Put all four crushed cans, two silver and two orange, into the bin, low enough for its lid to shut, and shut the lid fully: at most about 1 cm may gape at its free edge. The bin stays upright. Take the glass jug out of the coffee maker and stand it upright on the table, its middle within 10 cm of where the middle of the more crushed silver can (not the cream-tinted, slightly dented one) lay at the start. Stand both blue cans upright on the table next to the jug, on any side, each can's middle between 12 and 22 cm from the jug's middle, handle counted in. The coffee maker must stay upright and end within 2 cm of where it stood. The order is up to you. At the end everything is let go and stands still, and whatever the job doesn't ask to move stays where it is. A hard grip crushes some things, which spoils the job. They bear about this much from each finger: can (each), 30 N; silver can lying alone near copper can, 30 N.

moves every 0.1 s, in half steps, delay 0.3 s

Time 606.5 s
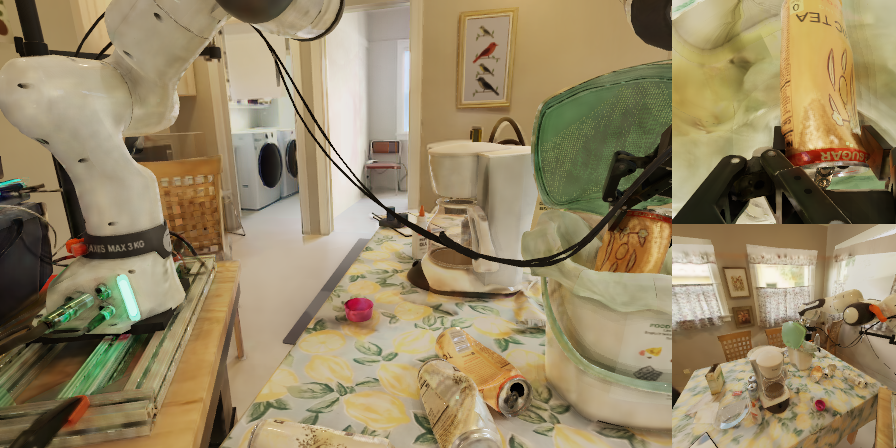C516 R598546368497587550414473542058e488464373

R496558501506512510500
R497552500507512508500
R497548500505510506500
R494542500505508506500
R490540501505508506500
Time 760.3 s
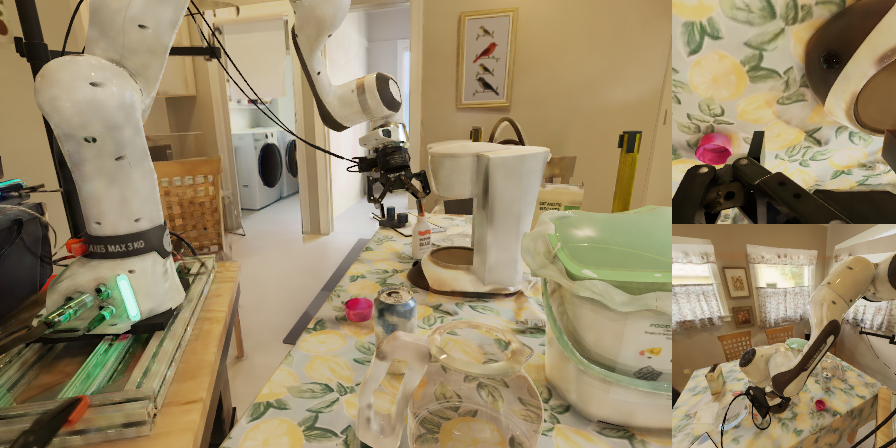C516 R541561468510591459599492507085e467433422

R585504551497504487500e526556554
R570508540495504488500e519548549
R571510539495502488500
R575510540495502488500
R588508543495504486500
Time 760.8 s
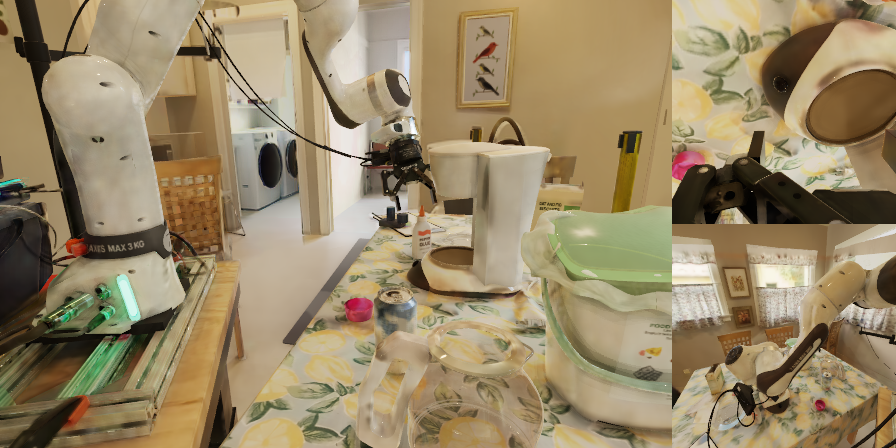C516 R553558476516591461599485506085e470438427

R573510532495504488500
R579514529494502487500e521562551
R587514530493502483500e519570555
R597514535494502481500
R574516533495500486500
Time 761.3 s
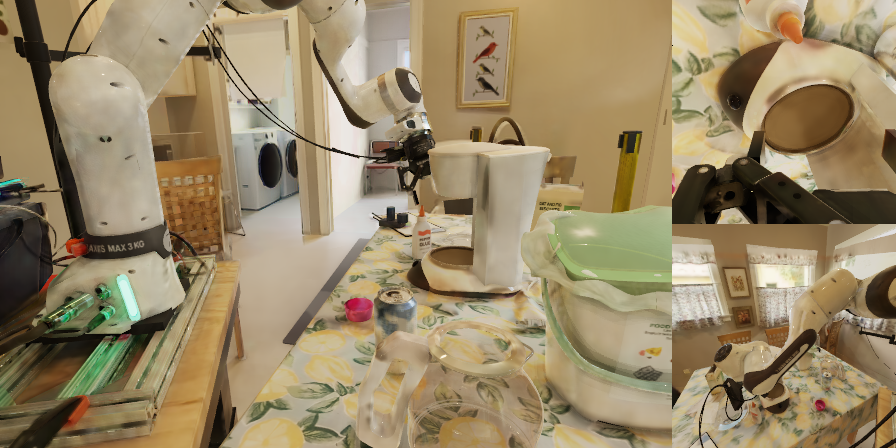C516 R565556482521590461598478503085e473444433

R578520535495502486500
R586522534497504484500
R595522536497504481500
R578522528495504486500
R572528519497504487500
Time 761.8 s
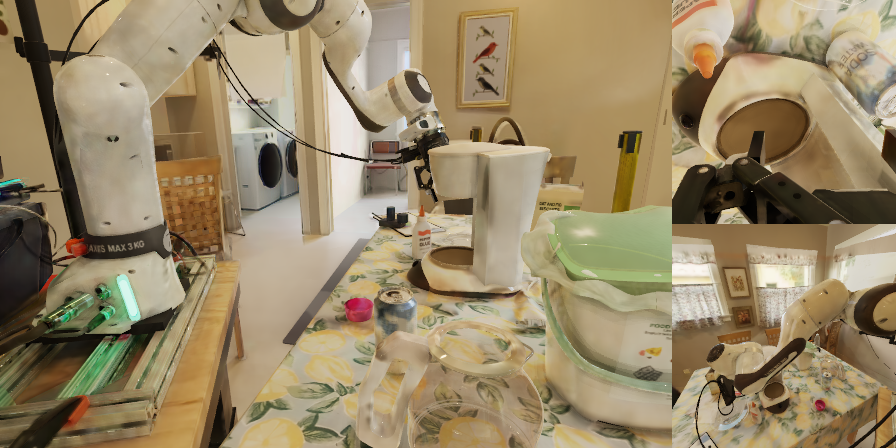C516 R578555487529588461595469502085e475452438

R567530513497502487500e515584538
R563528508495502488500e510580536
R553528512496502490500
R543526518499498493500
R533528514
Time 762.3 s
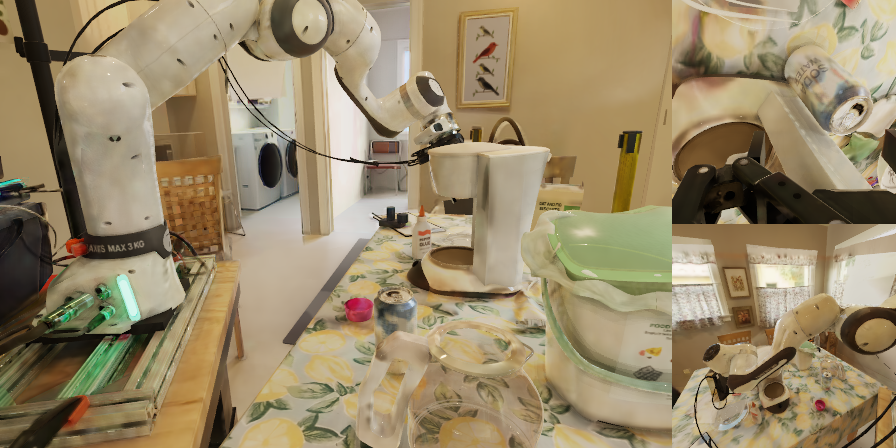C516 R591556488534586461593462497085e479462441

R528528508
R524528503
R523530501499496498500
R523530499
R520530498
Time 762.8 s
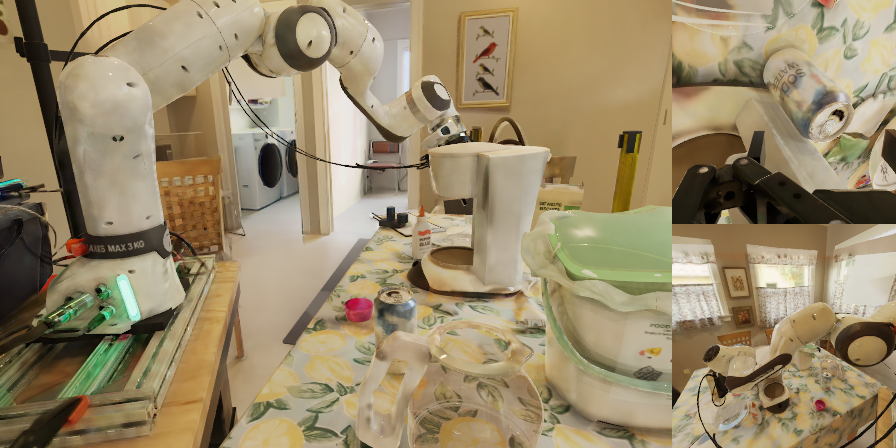C516 R596558488536585461591460496085e480468443

R517528501
R512526505
R509524508e499524514
R508522509e498524515
R506520510
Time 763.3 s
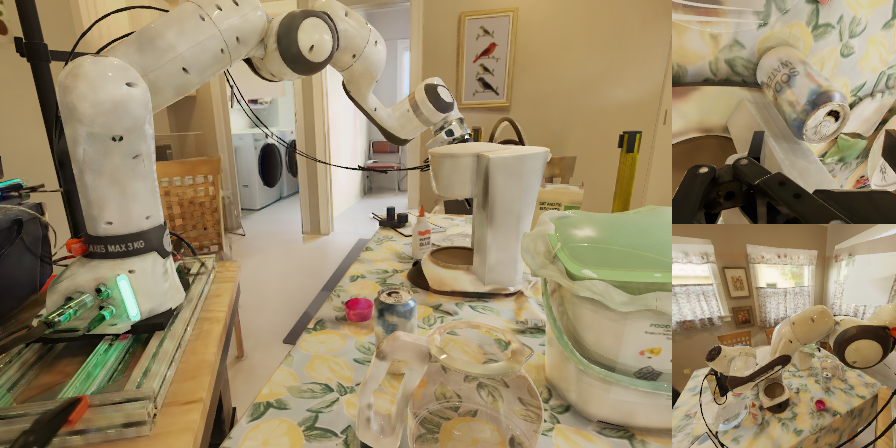C516 R598559486536585461591459496085e481469443

R505520512
R505518512
R504514507
R505506503
R504500499
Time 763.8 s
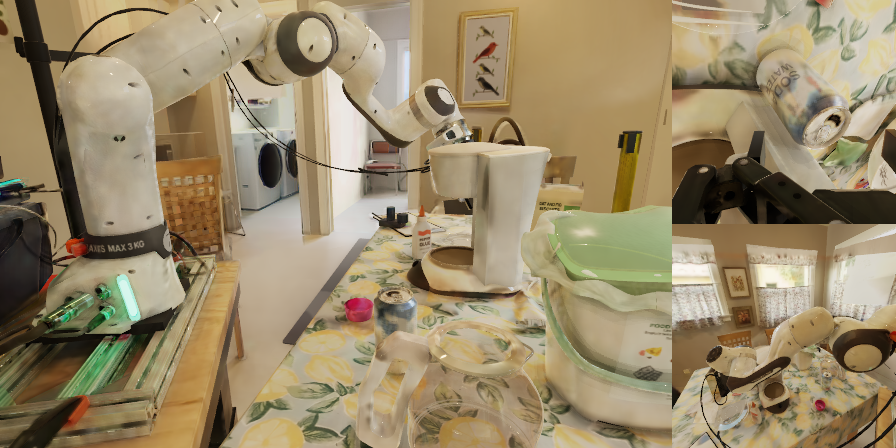C516 R598561487537585461591459497085e480471444

R503496497
R500496497
hold
hold
R496500498
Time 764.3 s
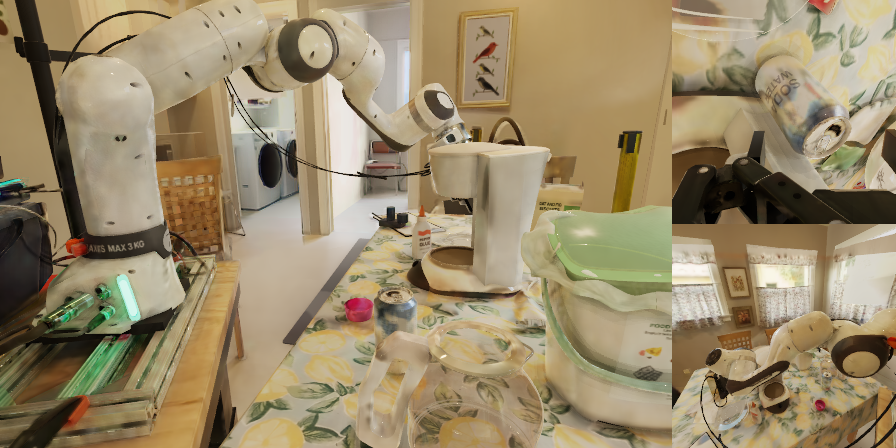C516 R599562487537584461591459498085e480473445

R503514492500502500500
R510528484500504500500
R519544476
R524552473502506499500
R524542482
R525538486
R523532490
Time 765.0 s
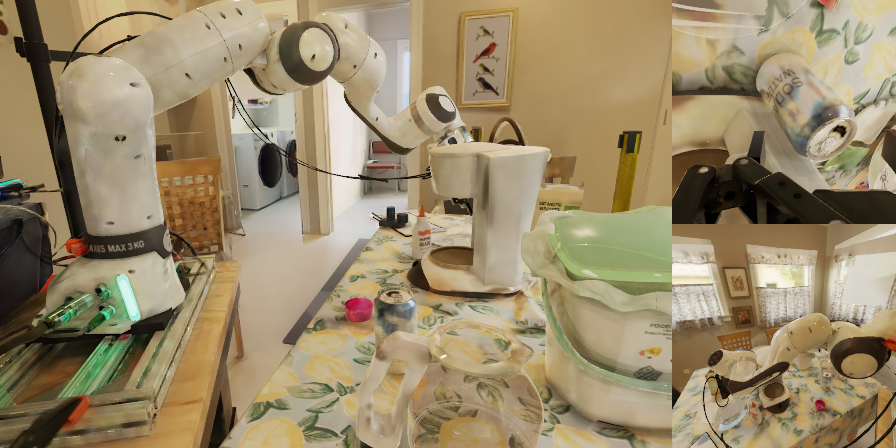C516 R600566484536584460591460497085e481476444

R519524494
R517524495
R516522494
R516520494
R516520494
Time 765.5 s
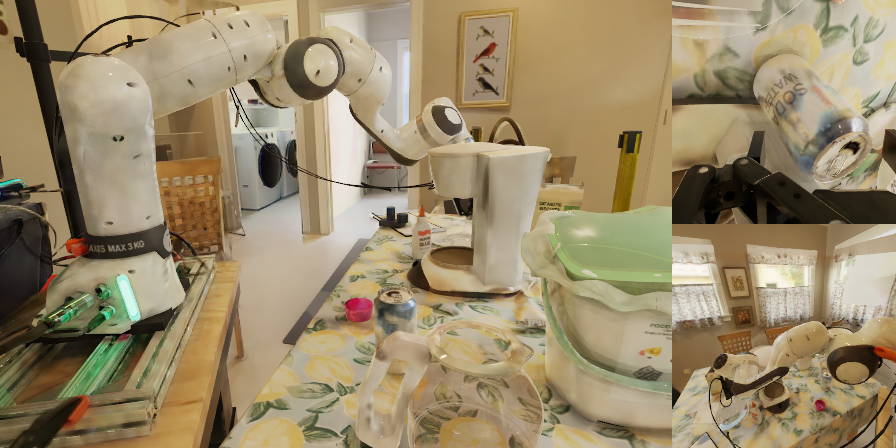C516 R603572482536584460591459496085e483482443

R516518494
R516518494
R516518494
R512512495
R510508496e498514504
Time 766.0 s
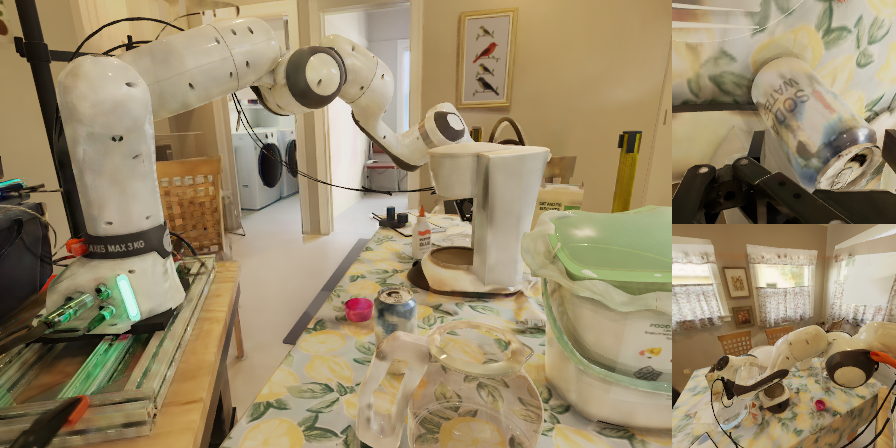C516 R604575480536584460591459496085e484485443

R507504499
R507500502
R504500505
R503502503
R503502500
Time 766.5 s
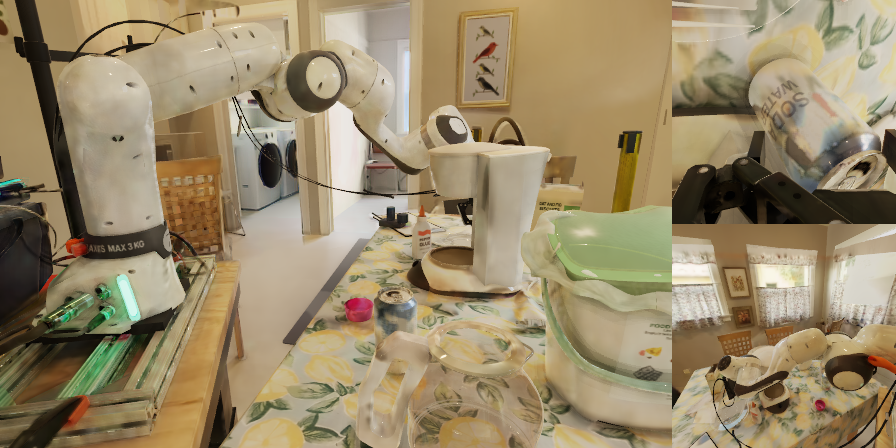C516 R605577480536585461591459495085e484487443

R503502497
hold
hold
hold
hold
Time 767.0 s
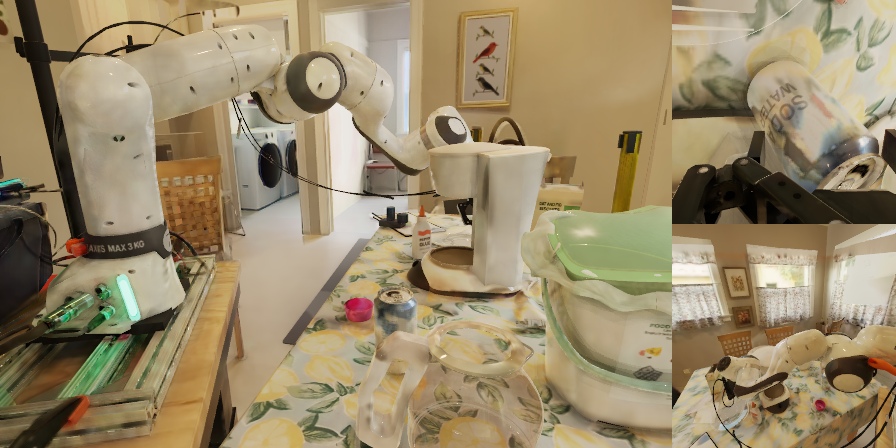C516 R605577480537584460591459496085e484488443

R498500501500500500486
R500500500500500500486
R500500500500500500489
hold
hold
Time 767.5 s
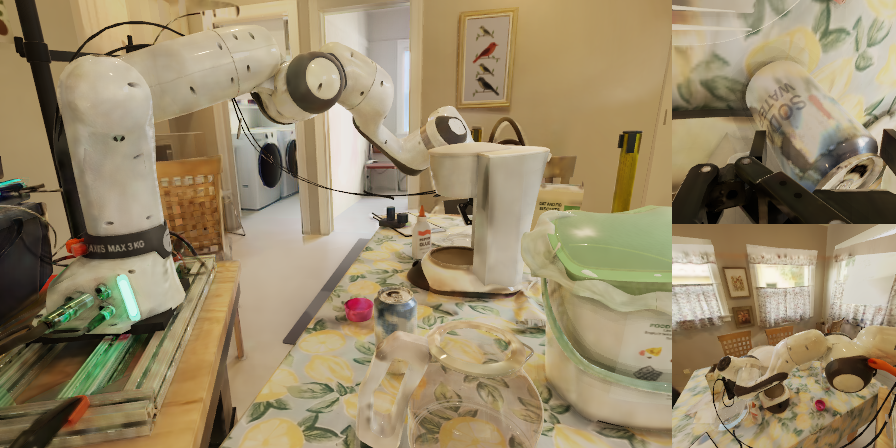C516 R606577480537584461591458496074e484488443

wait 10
R500500500500500500506
R500500500500500500506
R500500500500500500505
hold
hold
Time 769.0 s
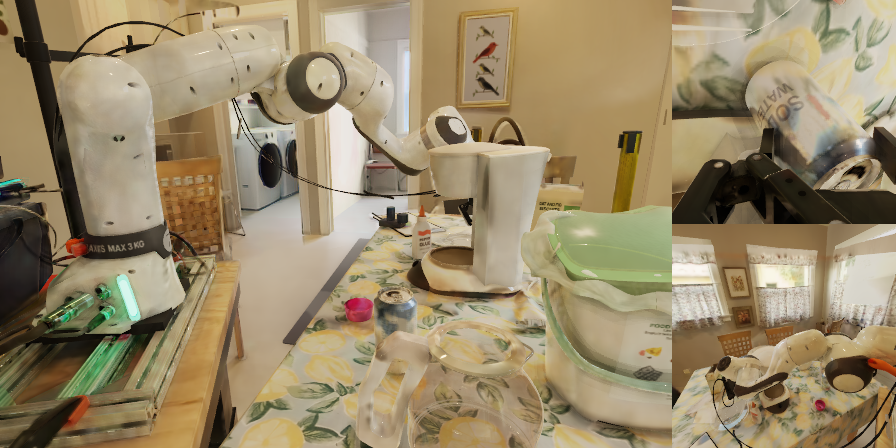C516 R606577480537584461591458496078e484488443

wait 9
R500500500500500500493
R500500500500500500493
R500500500500500500494
hold
hold
hold
